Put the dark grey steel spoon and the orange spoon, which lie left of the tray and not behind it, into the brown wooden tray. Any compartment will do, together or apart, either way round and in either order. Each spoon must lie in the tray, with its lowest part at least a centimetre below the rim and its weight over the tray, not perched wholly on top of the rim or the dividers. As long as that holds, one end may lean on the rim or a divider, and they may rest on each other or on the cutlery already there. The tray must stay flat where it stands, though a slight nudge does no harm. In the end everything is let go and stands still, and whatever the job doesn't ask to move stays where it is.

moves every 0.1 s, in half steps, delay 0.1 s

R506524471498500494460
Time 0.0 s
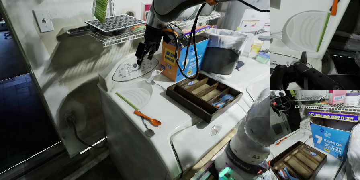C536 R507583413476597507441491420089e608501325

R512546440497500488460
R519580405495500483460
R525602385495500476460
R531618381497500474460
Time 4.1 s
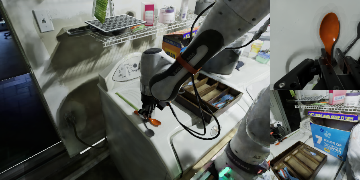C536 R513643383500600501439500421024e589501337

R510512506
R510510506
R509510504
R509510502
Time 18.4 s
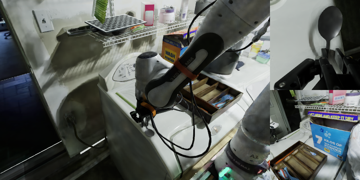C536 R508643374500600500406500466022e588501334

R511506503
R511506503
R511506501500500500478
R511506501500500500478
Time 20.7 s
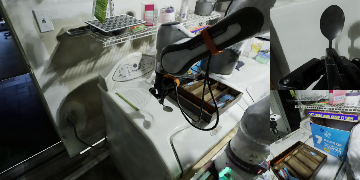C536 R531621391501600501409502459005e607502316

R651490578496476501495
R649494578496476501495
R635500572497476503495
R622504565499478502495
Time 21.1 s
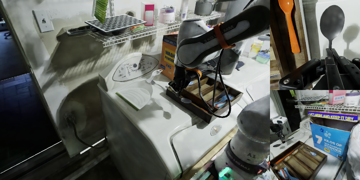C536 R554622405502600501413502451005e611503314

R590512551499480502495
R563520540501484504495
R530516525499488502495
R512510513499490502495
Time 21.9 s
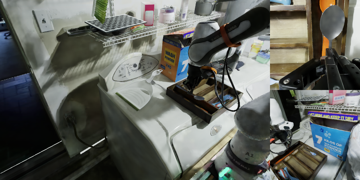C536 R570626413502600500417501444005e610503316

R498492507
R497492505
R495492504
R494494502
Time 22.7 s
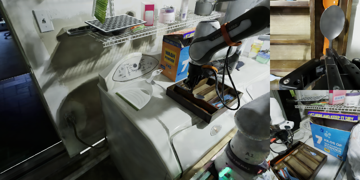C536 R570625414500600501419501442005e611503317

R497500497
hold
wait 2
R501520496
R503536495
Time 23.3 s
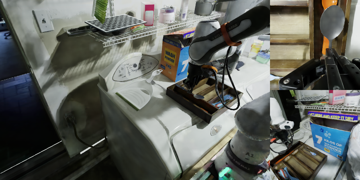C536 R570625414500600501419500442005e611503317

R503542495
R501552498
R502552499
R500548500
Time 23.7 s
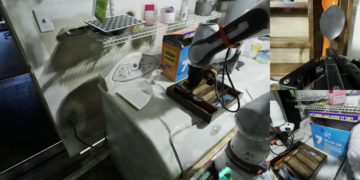C536 R570629413500600500419500442005e610502319

R500544500
R500538500
R500536500
R500534500
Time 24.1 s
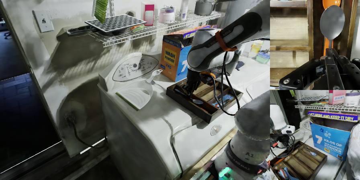C536 R570633413500600499418500442005e608502323

R500534500
R500530500
R500524500
R500518500
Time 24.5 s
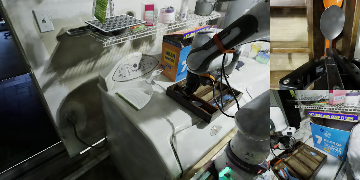C536 R570636413500600499418500442005e607501325

R500514500
R500512500
R502512499
R501508498
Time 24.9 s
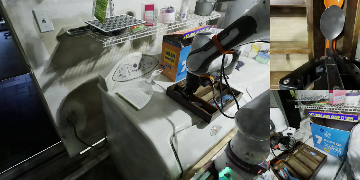C536 R570637413500600500418500442005e607501326

R502504499
hold
hold
hold
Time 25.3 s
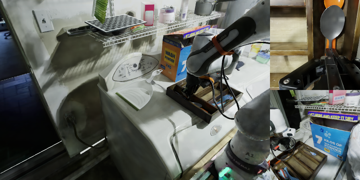C536 R570638413500600500418500442005e606501326

R502500499499500498514
R502500499499500498510
R502500499499500498509
hold
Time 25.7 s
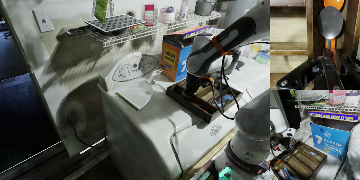C536 R570638413500600500418500442015e606501326

hold
hold
hold
hold
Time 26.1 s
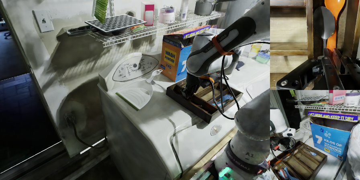C536 R570638413500600500419500442015e606501327

hold
hold
R500470500
R500440500
R500396500
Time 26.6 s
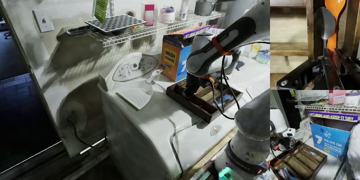C536 R571638413501600500419500442015e607501325

R499360502
R500352500
R499358496
R500386492503500503538
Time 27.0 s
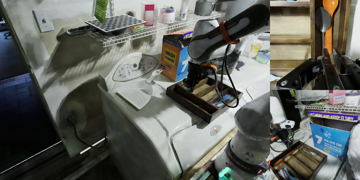C536 R571622414502600499419501442015e611503317

R497410490503500503538
R497444490501500502535
R496468493499500502525
R496484493499500502516
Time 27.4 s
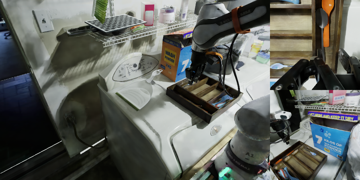C536 R571610414501600501419501442041e614505309

R495490495499500502507
R495490495
R495490495
R495490495
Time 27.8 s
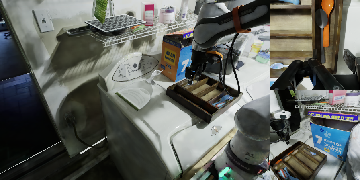C536 R571609414501600501419501442053e615506308

R495490495
R493492496
R495496495
R497498497
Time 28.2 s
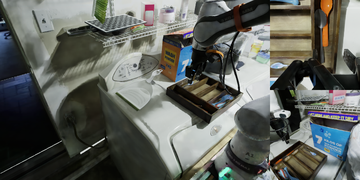C536 R571608414500600501418501442053e615506307

hold
hold
hold
hold
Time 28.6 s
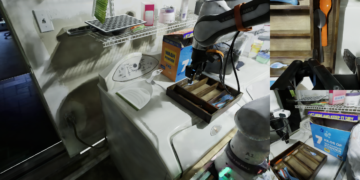C536 R571608413500600501418500442053e615506307

hold
hold
hold
hold
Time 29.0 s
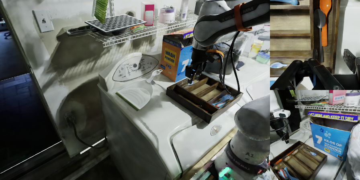C536 R570608413500600501418500442053e615506307

hold
hold
hold
hold
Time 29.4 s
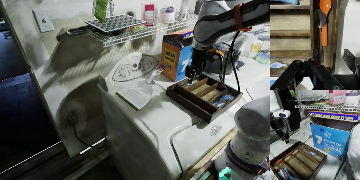C536 R570608413500600501419500442053e615506307

hold
hold
hold
hold
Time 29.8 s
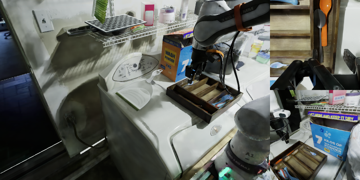C536 R570608413500600501419500442053e615506307

done
